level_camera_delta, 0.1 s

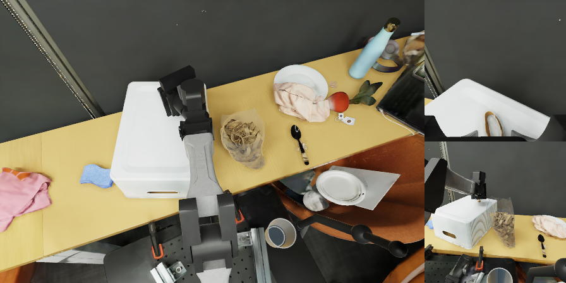R -128 636 480, -53 28 80, 83 2 55, 45. Camera 827, 0 89 45, 100 0 0

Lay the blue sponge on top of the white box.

R502477500504500501499
